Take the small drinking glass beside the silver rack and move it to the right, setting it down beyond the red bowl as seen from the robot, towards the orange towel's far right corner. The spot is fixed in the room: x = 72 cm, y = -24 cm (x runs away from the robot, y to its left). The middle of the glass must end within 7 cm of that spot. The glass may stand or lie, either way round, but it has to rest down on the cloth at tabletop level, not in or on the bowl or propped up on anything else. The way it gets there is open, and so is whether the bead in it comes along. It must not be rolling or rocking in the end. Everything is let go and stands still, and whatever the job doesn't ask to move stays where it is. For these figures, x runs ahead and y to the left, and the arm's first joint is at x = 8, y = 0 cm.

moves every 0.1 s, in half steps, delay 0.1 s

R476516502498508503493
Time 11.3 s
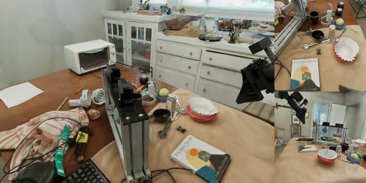C531 R589577367449568553572500570074

R450532502497516505493
R430548504495522509500
R420570508491526506500
R426582513488532504500
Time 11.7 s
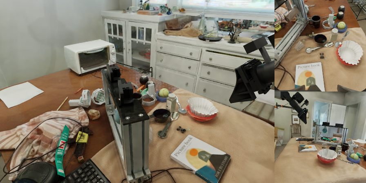C531 R579578366447564555574504567067

R431586514488534504500
R431584514488534504500
R431582514490534505500
R449566511493528503500
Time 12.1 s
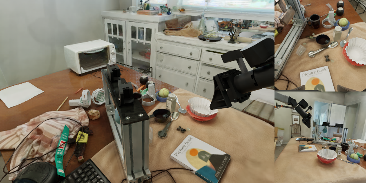C531 R567588367453566558582509556067

R446558512495526504500
R440552515496526507500
R424556517495526509500
R440550515497522505500
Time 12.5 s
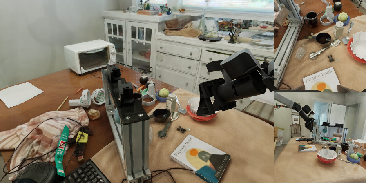C531 R558595368457566561587512548067

R441552513497520505500
R438552514497522505500
R423556519496522507500
R439554512497518505500
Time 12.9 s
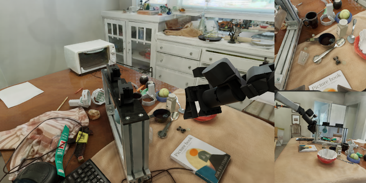C531 R547601370460566564590516540067

R444558511496516502500
R443560512497516501500
R427564519496518502500
R444560511497514501500
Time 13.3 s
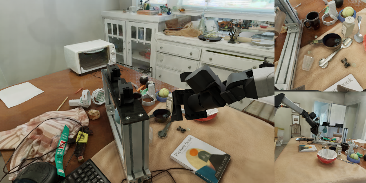C531 R537606373462565566592519534067

R451564507497512498500
R457562509497512498500
R452558513497510498500
R466558505496508495500
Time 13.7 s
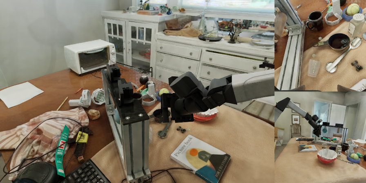C531 R528611375463564567593523530067

R476558502495506492500
R482558498496506491500
R484558500496506491500
R490560496496504488500
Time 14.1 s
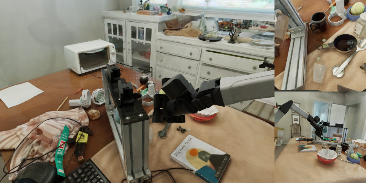C531 R522613377462563568593525529067

R496560495494504487500
R501556494494504487500
R502556492495504485500
R502558492495502485500
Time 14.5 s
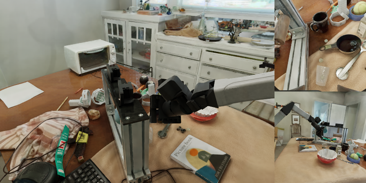C531 R520614378462562568593526528067

R500562493495502485500
R506564490493502484500
R510560487493502484500
R513556487493502484500
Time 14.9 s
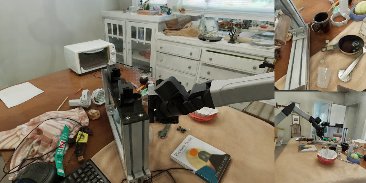C531 R518615379462562568593525528067

R513552487495502485500
R513552487495502485500
R515550488494502487500
R512536491495502490500
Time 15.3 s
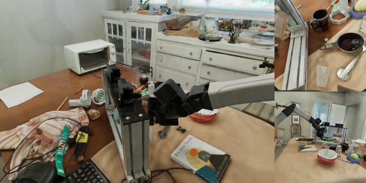C531 R519620377465565568594522527067

R509516496
R503500502
R500494504
R498494503
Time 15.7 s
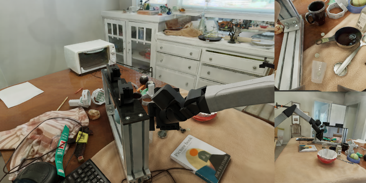C531 R520622377468567567595519526067

R498494503
R498494503
R498494503
R498494503
R499494502
R499494502
R499494502
R488514509502498501500
R477536514503496502500
R468554522503494502500
R464572527503494499500
R466574529501492498500
R469564532501494498500
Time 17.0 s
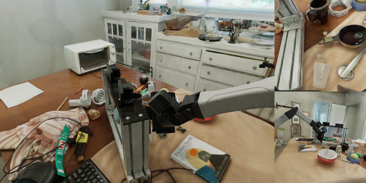C531 R516631379467567567594519527067

R474548535502494501500
R475536534502494504500
R479530527501494503500
R480530521499494502500
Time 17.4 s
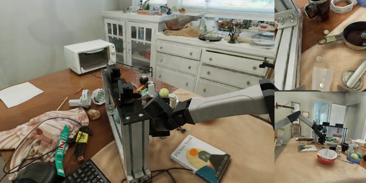C531 R513637384467566568594519527067

R484528514499494502500
R490526508498494499500
R495522504498494499493
R495516504498494499493
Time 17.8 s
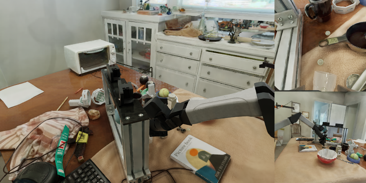C531 R511639385467565568594520527062

R498514503498494499487
R498512503498494499487
R498510503498494499487
R498508503498494499487
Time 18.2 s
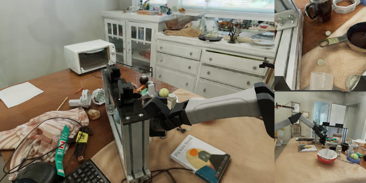C531 R511639385467565568594520527046

R498504503498494499493
R500500504498494499487
R504482505498494499493
R506466506498494499493
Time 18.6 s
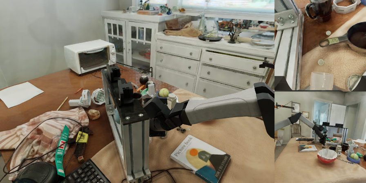C531 R511639385466565568594520528044

R515434509498496499493
R522402511
R539364517500500500490
R545326523501502505490
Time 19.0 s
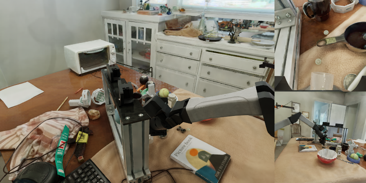C531 R515637386470569566595516527044

R530340520504500509490
R538354526504504512490
R550382526504508509490
R552422518501508503490
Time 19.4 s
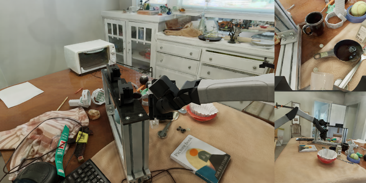C531 R519617391469565569595521523044

R548450510497506501490
R539470505
R533478499498504499490
R530474497
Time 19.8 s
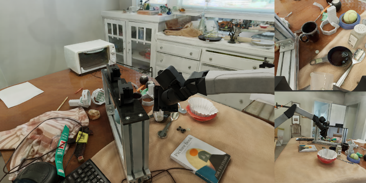C531 R524614393472566570596520520044

R528464501500504504490
R521456504501504505490
R517452503503504507490
R512456503503502507490
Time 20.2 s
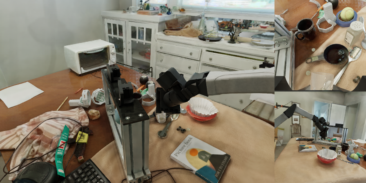C531 R526615393473567569596519519044

R512458500501502505490
R512458500501502505490
R512458500501502505490
R509462501503502507490
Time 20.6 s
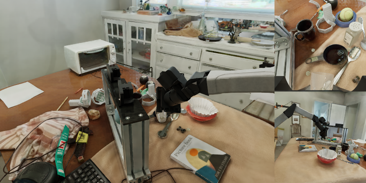C531 R527613393473567570596520518044

R506474501
R503494502
R499510502
R497518501
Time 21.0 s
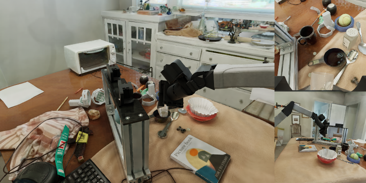C531 R528607393472565571596522518044

R497516501
R497514501
R496514500
R495510501
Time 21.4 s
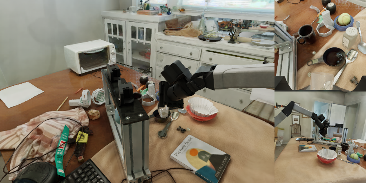C531 R528608393472565570596522518044

R495508501
R495508501
R495508501
R497510501
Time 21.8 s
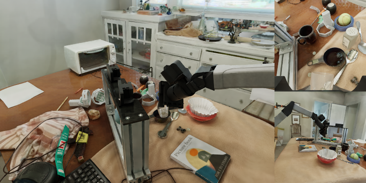C531 R528608393472565571596522518044

R497510501
R497510501
R498510499
R500508500
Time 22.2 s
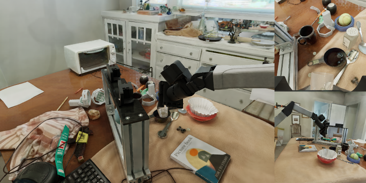C531 R528609393472565571596522518044

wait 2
R498496499
R498496499
R521494520500502500490
R542494539500506500490
R563494557499510502490
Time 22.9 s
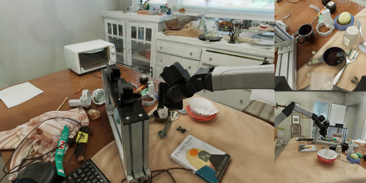C531 R529610395473565571596522517044

R577494566499510502490
R576484563501508503490
R566466557503504507490
R556448553506502509490
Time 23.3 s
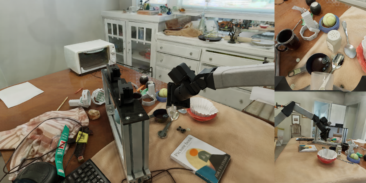C531 R542617406482569571598519506044

R555438552507500511490
R538434537510498511490
R542436539508498510490
R544442543508500510490
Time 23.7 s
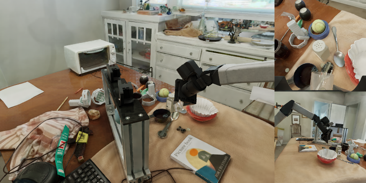C531 R551616415484568572598521502044

R554446550506500509490
R544448539507498507490
R551448543506500506490
R551450543506498506490
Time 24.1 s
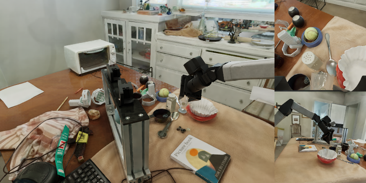C531 R559615423486567573597522498044

R555450548506498506490
R540448538507498507490
R543448545507498507490
R541448551507498507490
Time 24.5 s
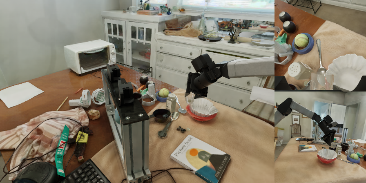C531 R569615429489568572597522494044

R548448560509498508490
R534454549509498505490
R542474549505498503490
R542488549
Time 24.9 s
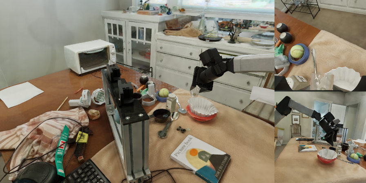C531 R577610438490565575596526491044

R549496558500496500490
R538502542
R544506543498496499490
R547512543497496498490
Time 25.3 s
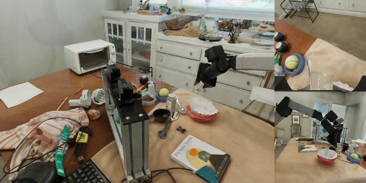C531 R584610447490564576596527489044

R547512550
R549526554497496498490
R549538554495496497490
R538540542493496496490
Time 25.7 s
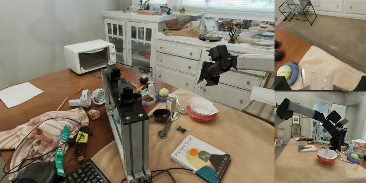C531 R592612457491562578595529488044

R518558532493494496490
R503568525492492498490
R494554513492492498490
R488558512494492499490
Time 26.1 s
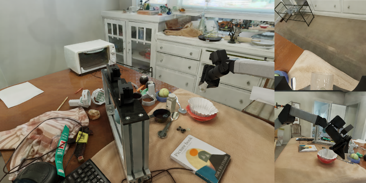C531 R594622464492563577595528487044

R484558507495492497490
R482556510497494498490
R482558510498494499490
R487554506498494499490
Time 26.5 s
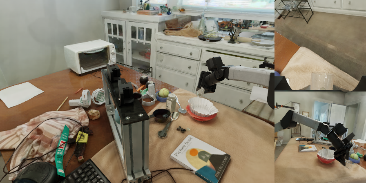C531 R594633466492566575595527486044

R490544505
R489528507504494500490
R488518509506494501490
R489520503504494500490
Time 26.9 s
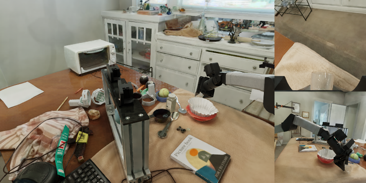C531 R593638466492565575595527486044

R490528496
R494526491498494499523
R493516493498494499523
R494514491497494498518
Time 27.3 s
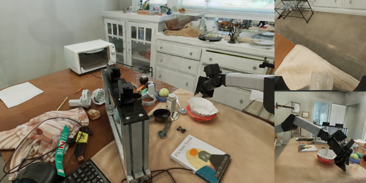C531 R593639467492564577595528487068

R495508490497494498500
R497492489497494498500
R503478488497494498500
R510452483497494498500
R516426477497494498500
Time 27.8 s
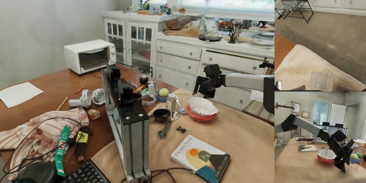C531 R593640467492564576595528487066

R517390468497494498507
R522352464501494498507
R518364474504494500505
R517374468503494499500
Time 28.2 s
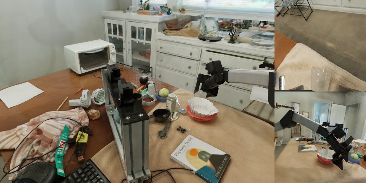C531 R595628463492565576595528487074

R516400458498494499500
R516432447493494496500
R514446443490494496500
R510454457493494496500
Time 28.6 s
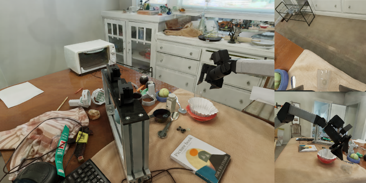C531 R597618460491563577595528487074

R507460469495494497500
R504466474497494498500
R503470476497494498500
R503470476497494498500
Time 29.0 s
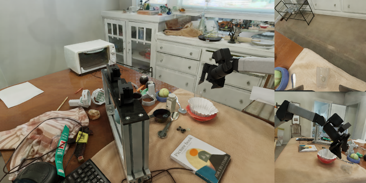C531 R597617459492564576595528487074

R504464479497494498500
R503464483
R502470489
R500486496
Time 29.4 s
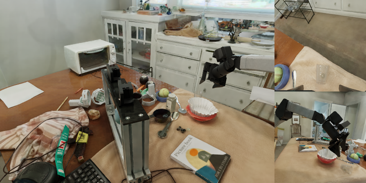C531 R597612457490565576595527489074

R501504498
R501516498
R501516498
R502514501
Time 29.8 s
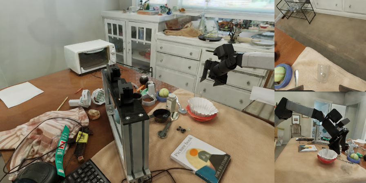C531 R597611456490565575596527489074

R501512503
R501512503
R501512503
R501512503
R501512503
R501510503
R501510503
R501510503
R501510503
R501510503
R501508503
hold
R499496502
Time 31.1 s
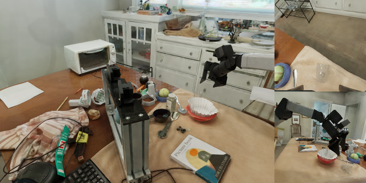C531 R597613456490566575596527489074

R499492502
R499492502
R499492502
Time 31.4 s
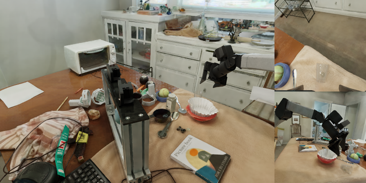C531 R597614456490566575596527489074

done
